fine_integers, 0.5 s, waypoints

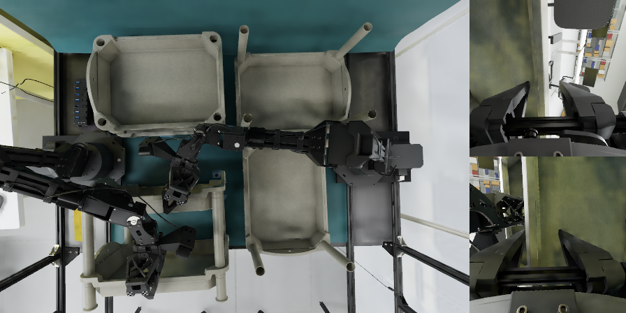R -114 155 250, -81 46 -38, 42 0 -91, 44. L -311 194 264, -91 -4 -42, -42 -1 91, 44. Camera -14 5 857, 3 -3 -100, -2 -100 3
-11426,15517,24977,-16144,-11761,5522,4433,-31085,19370,26421,15390,-14819,-9438,4428

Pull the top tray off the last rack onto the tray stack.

-11617,15057,25858,-16067,-11795,5456,0,-31144,19248,26101,15430,-14836,-9453,0
